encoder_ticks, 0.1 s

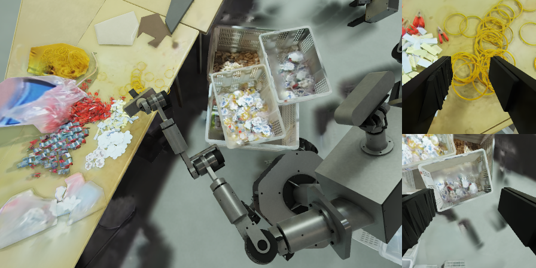R joints 157 6 -52 -112 102 132 7, 290 -523 238, 28 -4 -96, 61 -76 21, 72. L joints -29 78 -87 -38 2 76 -11, 744 322 45, 56 -6 -83, -10 -99 0, 45. Camera 264 393 1024, 15 -16 -98, -72 -70 0
3836,2111,1453,772,3207,3544,2132,72,1719,2941,1061,1611,2074,2908,1925,45

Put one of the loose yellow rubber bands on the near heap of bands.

3836,2111,1453,772,3207,3544,2132,72,1707,2938,1059,1659,2070,2871,1926,41
